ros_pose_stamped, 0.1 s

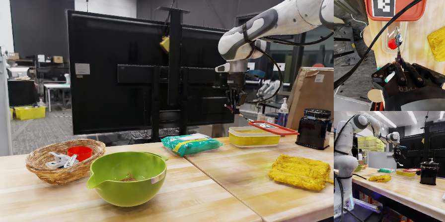R 566 -201 160, -2 -7 -100, -94 34 -1, 15. Camera -31 618 318, 79 -58 -17, -59 -81 3
pose: {position: {x: 0.5660, y: -0.2010, z: 0.1601}, orientation: {x: 0.575, y: -0.817, z: 0.024, w: 0.028}}
gripper: {position: 0.0147}

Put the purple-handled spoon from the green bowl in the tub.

pose: {position: {x: 0.5835, y: -0.2093, z: 0.1453}, orientation: {x: 0.547, y: -0.837, z: 0.012, w: 0.026}}
gripper: {position: 0.0002}
